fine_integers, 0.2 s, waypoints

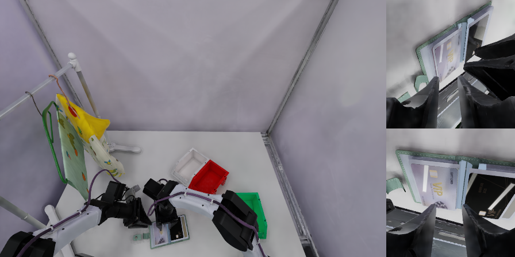R 165 56 48, -5 17 -98, 21 -96 -18, 32. L 174 132 57, 11 -69 -71, 14 -70 70, 22. Camera -59 -36 893, 68 -3 -73, -1 -100 3
16451,5645,4769,-29445,-3251,423,3187,17375,13221,5727,23549,2203,678,2154

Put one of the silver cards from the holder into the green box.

16292,5356,4850,-29519,-3255,520,3235,17371,13218,5726,23549,2201,677,2027
